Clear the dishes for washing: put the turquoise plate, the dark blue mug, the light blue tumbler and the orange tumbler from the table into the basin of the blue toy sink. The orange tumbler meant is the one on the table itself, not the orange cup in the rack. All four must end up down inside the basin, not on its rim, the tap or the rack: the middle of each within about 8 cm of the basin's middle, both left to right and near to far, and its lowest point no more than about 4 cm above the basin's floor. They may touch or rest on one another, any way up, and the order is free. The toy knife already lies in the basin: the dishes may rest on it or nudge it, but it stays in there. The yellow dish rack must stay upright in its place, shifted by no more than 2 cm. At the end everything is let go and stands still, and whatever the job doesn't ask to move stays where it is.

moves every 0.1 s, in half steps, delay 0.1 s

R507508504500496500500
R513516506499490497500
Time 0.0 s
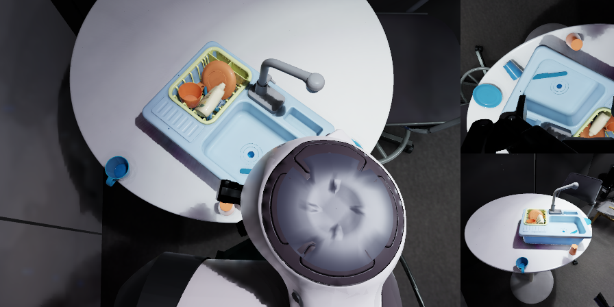C573 R514627273502599516402498520088e508537145

R533538515499476495500
R551558524500464493500
R573584534499448490500
R587602541497438489500
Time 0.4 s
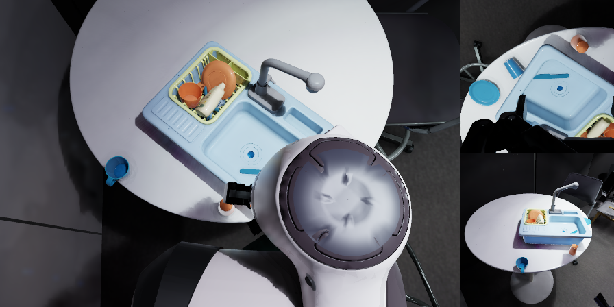C573 R517632274501599516400500509088e509537149

R594612545497432486500
R595616548496430484500
R594616549496428484500
R592612553496426484500
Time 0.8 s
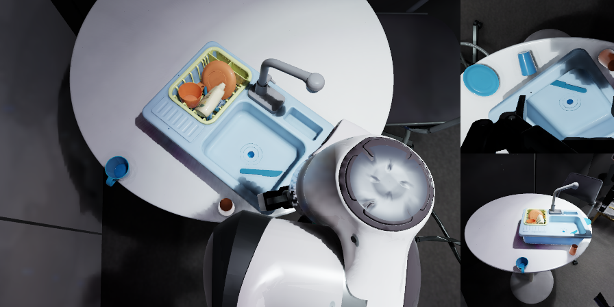C573 R531649279502599514403505477088e512537162

R594610557498426485460
R597608560498426485460
R597610563499428486460
R597610563499430486460
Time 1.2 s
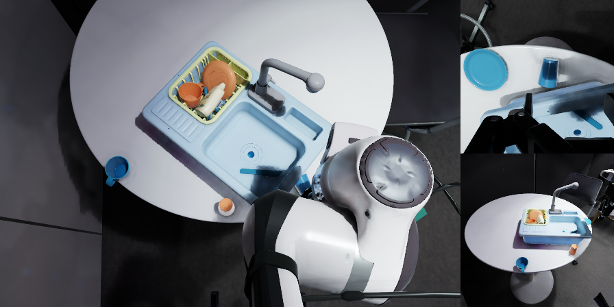C573 R545665285505599513419512442071e515541179

R596610565511432478460
R594610566518436474470
R571590557533450468480
R551570547544464466489
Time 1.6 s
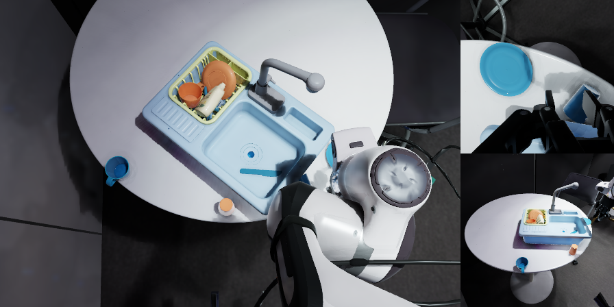C573 R559682292511597521445524420031e519548195

R526540530543478472500
R509518512534486478500
R502500504522492487500
R501490503511496493500
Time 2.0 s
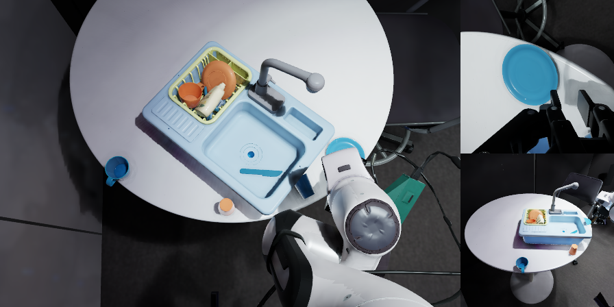C573 R564690297521589541458546421025e522554204

R498486503505496496500
R498488503
R499488502
R502488501
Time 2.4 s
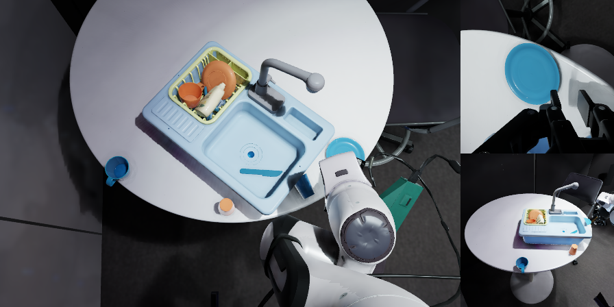C573 R564690297522588543460548422025e522555205

R502488501
R502488501
R500490500
R501490498
R499492497
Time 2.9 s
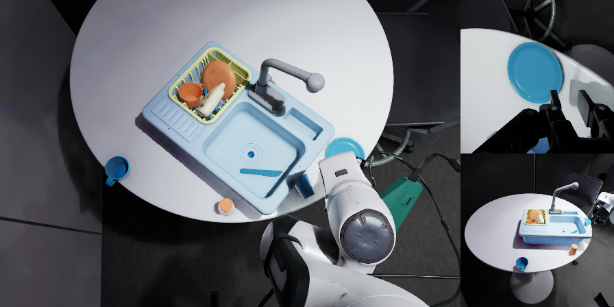C573 R564690298522587544461549422025e522555205

R500494496
R499496495
R499498495
R498500496
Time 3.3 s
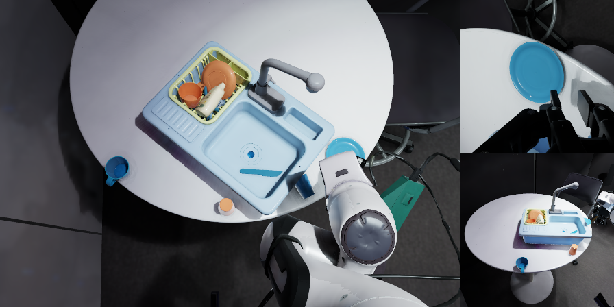C573 R564689298522587544461550422025e522554205

hold
hold
hold
hold
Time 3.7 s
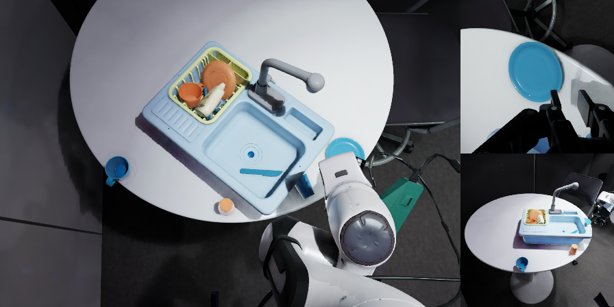C573 R564689297522587544461549422025e522554204

hold
R503512502
R504522505
R508538510
R511554516
R514562523
R516564531
R516558535
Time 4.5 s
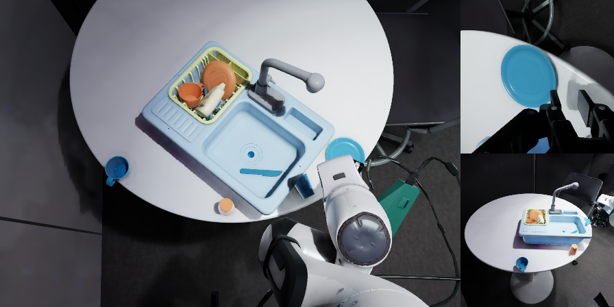C573 R564693297522587543461549422025e522556207

R515552537
R513544536
R512538535
R510534534
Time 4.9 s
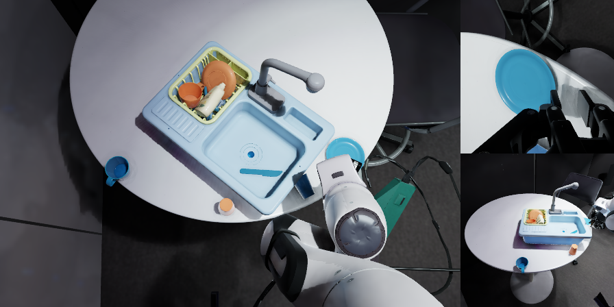C573 R566699299523587543461549422025e524561211

R510530534
R512528538
R514526539
R515522542
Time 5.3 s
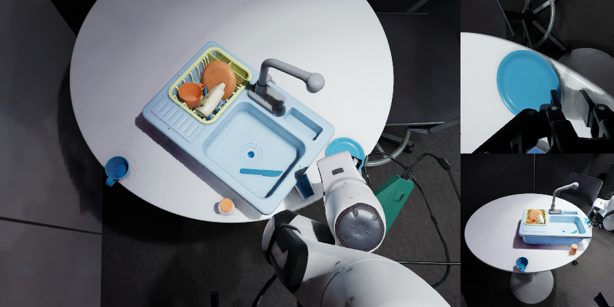C573 R567700301523587543462549422025e524563213

R516522540
R512522535
R509522528
R505522522
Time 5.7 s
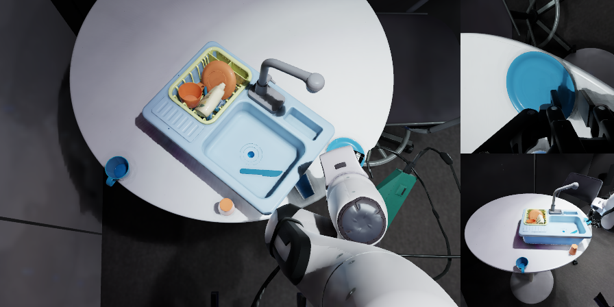C573 R569700304524586545462550423025e525564215

R503522518
R501522514
R501522514
R502520513
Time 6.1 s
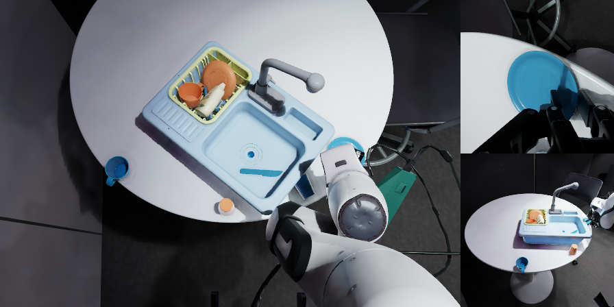C573 R569701305523586545462550423025e526565215

R504514509
R501512503
R498512499
R497512498
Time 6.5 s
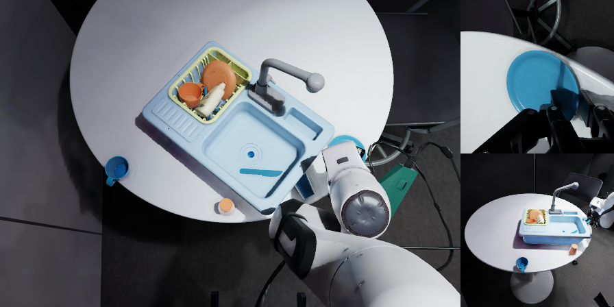C573 R570702307522587545462550422025e527566216

R495512497
R495512497
R495512497
R495512497
R495512497
R495512497
R495512497
R495512497499500502475
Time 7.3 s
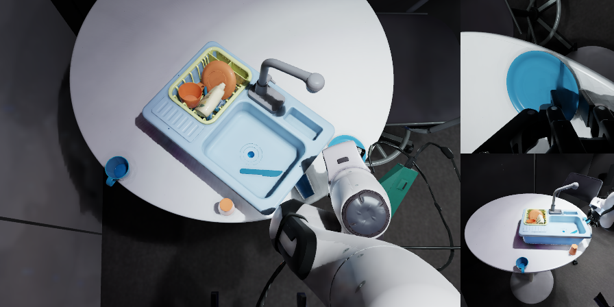C573 R570702307522587545461550423025e527566216

R495512497499500502475
R497510498500500500478
R498504499500500500488
R503490499500500500495
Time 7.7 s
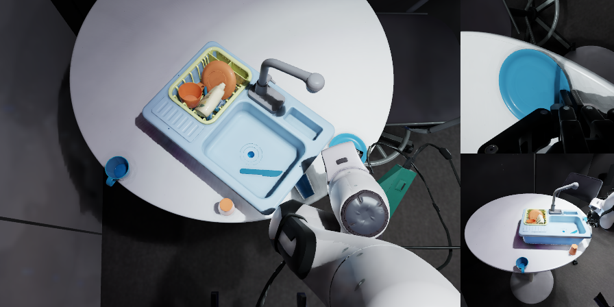C573 R569703307522587544461549422006e528567216

R507478497500500500495
R515444495500500500495
R526410492
R524360491
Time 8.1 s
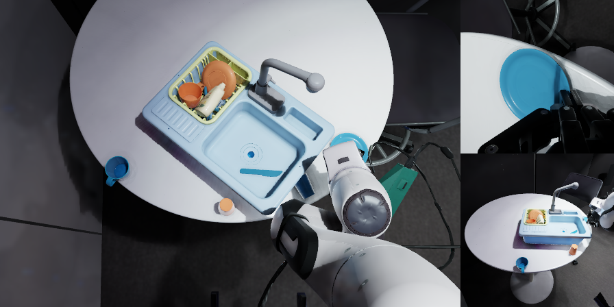C573 R570702307522587544461549422006e528565215

R518320490
R502298485
R487292478
R455322473499494502496
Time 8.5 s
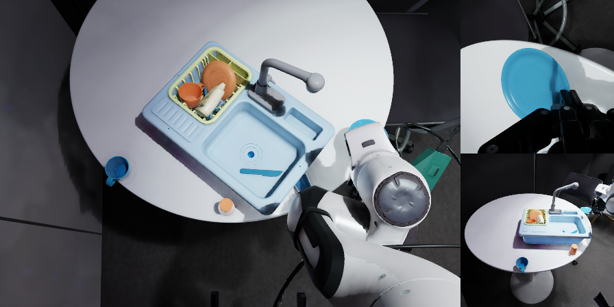C573 R575685310523587544461550422005e528557207

R432356469499488502496
R389408471499478502496
R359446474500468500496
R338472475500462500496
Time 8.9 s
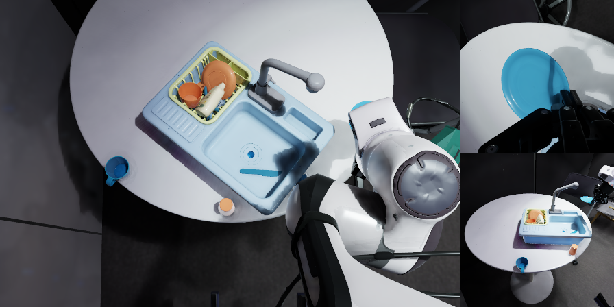C573 R566662311519587546465549420005e522547192

R332482476501460498496
R333480479503460499496
R338476482504460498496
R341476486505460499496
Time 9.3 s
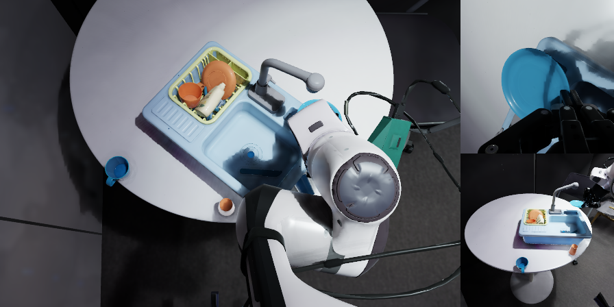C573 R540662311509588547482548414005e518544189

R342476487505460499496
R366496487505466499496
R390514485507472497496
R435550484507482497496
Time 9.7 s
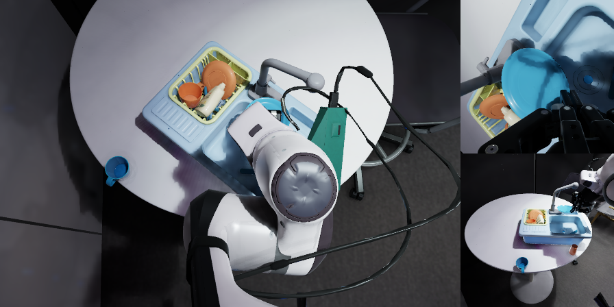C573 R518662312500588548497548412005e514544188

R468582488507488497496
R491590492504494498496
R502584497505496496496
R506562501505496496496
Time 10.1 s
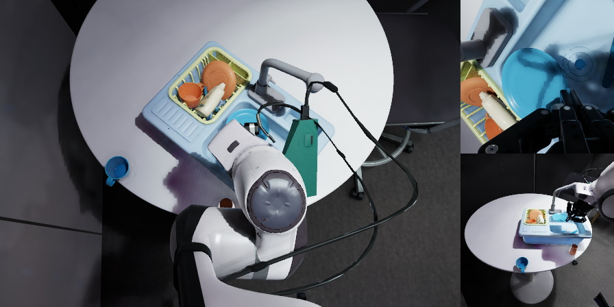C573 R509673310496588547503548412005e514547194

R504542505507496497496
R503522507507496497496
R504510509508498495496
R505498508508498495496
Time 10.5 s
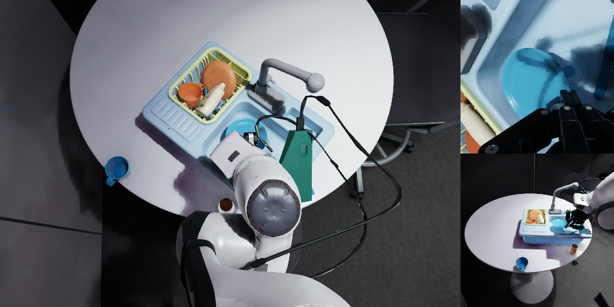C573 R509683309496588547503547412005e515551201

R505492508506498494496
R503488507505498496496
R503486507507498497496
R504486505507498497496
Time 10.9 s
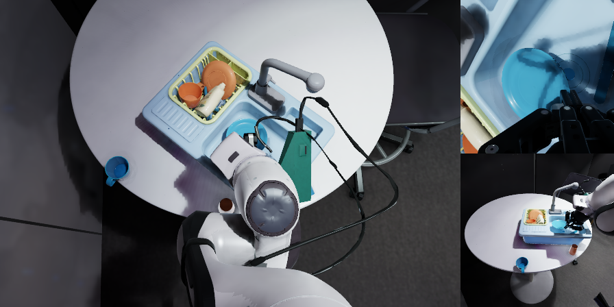C573 R509684309496588547503548412005e515552202

R502486504505498496496
R503490502
R501492498
R501492498
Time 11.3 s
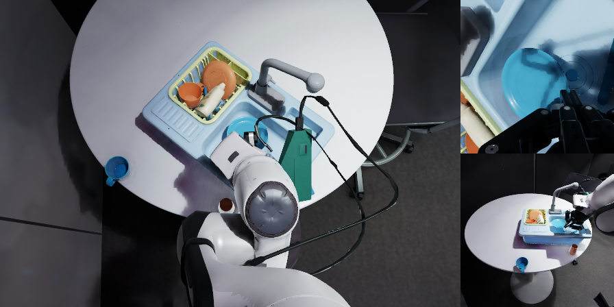C573 R509683310497587549504549413005e514552203

R502492497
R502494497
R500494496
R500496496
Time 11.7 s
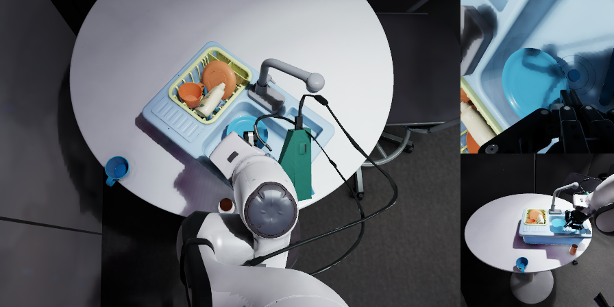C573 R509683311497587549505550413005e514552203

R499496495
R500498493
R500500493
R500502493
